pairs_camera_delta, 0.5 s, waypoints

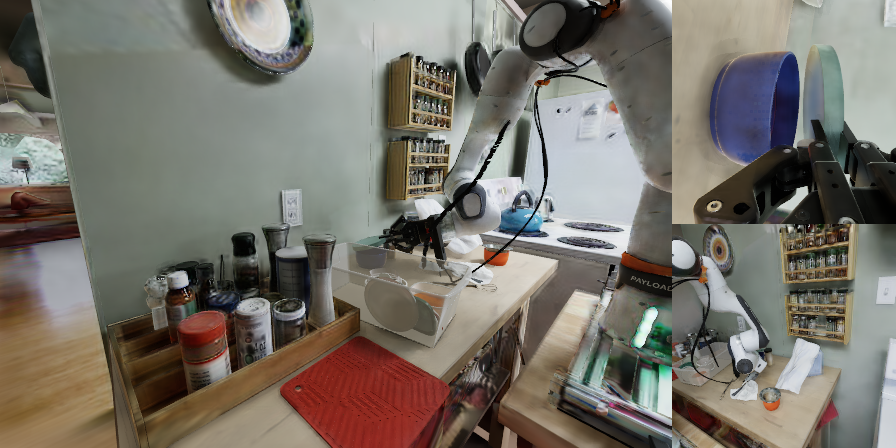R 157 51 896, -94 21 27, -25 -96 -14, 13. Camera 326, -1 -98 -20

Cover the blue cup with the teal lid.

position x=-3 y=+7 z=+7 rotation rx=+0.1 ry=+0.6 rz=+0.7 grip=+13
